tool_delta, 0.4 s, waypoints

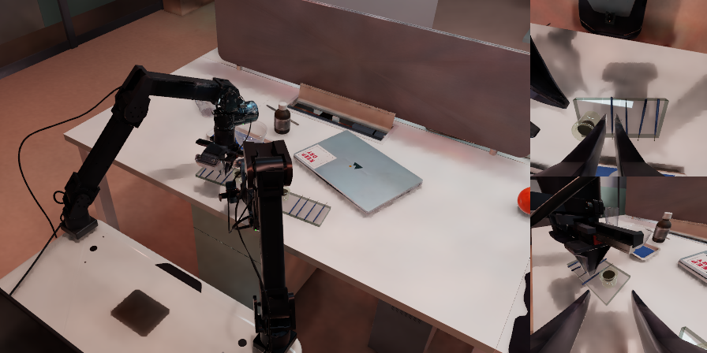R -54 892 1079, -25 28 93, 97 0 26, 58. L -116 899 1129, -5 99 -13, -89 1 45, 13. Camera 940, 0 63 78, 100 0 0

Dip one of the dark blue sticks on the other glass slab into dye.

R500500500500500500501 L489501501499483500501
